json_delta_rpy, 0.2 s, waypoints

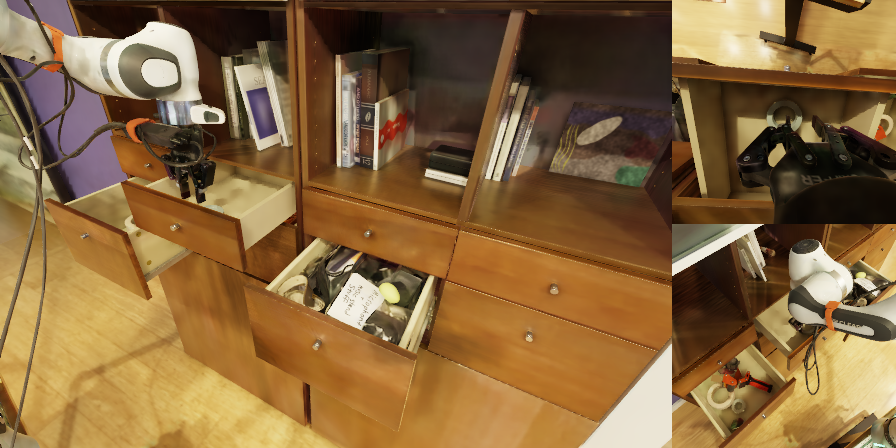R 509 51 -43, -11 -2 -99, -13 99 -1, 44. Camera 101 -595 320, 72 44 -53, 53 -85 2

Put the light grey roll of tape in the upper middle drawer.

{"arm": {"position": {"x": -1.6, "y": 34.5, "z": 50.5}, "rotation": {"roll": 1.0, "pitch": 0.1, "yaw": -1.5}}}
